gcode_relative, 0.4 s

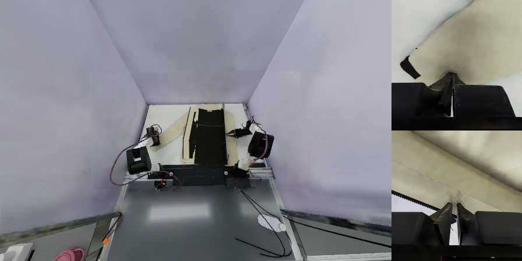R 304 -269 108, 23 63 -74, -91 -12 -39, 7. L 264 371 26, 41 13 -90, 20 -98 -5, 0. Camera -153 16 959, 51 0 -86, -1 -100 -1

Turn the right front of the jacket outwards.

T1 G91 G1 X1.1 Y-28.8 Z-24.4 A2.3 B2.3 C-2.7 S0.0
T2 G91 G1 X0.4 Y0.1 Z0.1 A0.0 B-0.1 C-0.1 S0.0
